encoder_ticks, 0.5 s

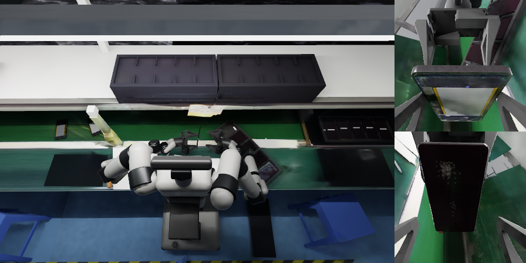R joints 22 41 2 -101 -22 -68 -33, 336 -118 186, 31 94 -12, 56 -8 83, 89. L joints -3 50 -45 -112 -40 -31 -8, 321 -44 196, 21 -95 -24, -56 8 -82, 77. Camera -199 -39 1317, 46 -1 -89, -1 -100 1
2304,2517,2073,896,1797,1279,1669,89,2013,2617,1532,779,1593,1696,1955,77

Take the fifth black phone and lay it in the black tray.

2304,2516,2073,895,1797,1282,1664,90,2013,2615,1536,779,1595,1692,1957,64
